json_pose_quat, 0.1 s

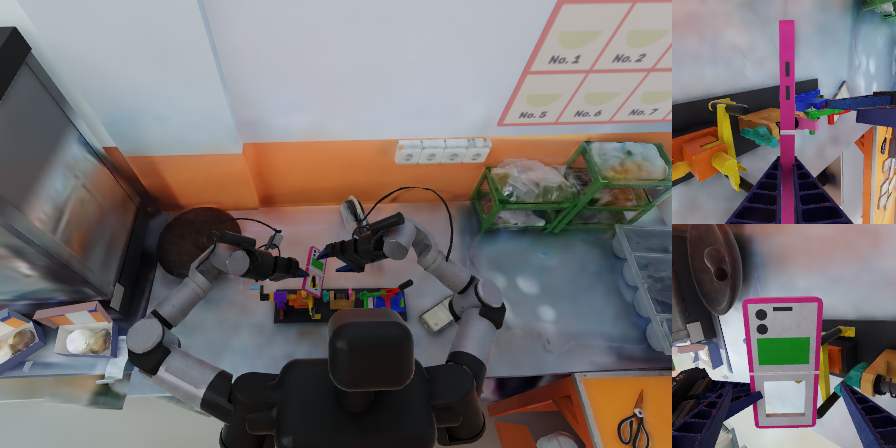R 428 41 231, 16 70 -70, -13 -69 -72, 88. L 398 113 219, 16 -71 -69, -12 -71 70, 10. Camera -100 49 1320, 53 -3 -85, -5 -100 1
{"right": {"position": [0.428, 0.041, 0.231], "rotation": [0.385, -0.917, 0.092, -0.048], "gripper": 0.088}, "left": {"position": [0.398, 0.113, 0.219], "rotation": [0.381, 0.919, -0.024, 0.099], "gripper": 0.010}}

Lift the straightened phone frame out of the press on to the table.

{"left": {"position": [0.399, 0.112, 0.221], "rotation": [0.384, 0.918, -0.023, 0.100], "gripper": 0.000}}
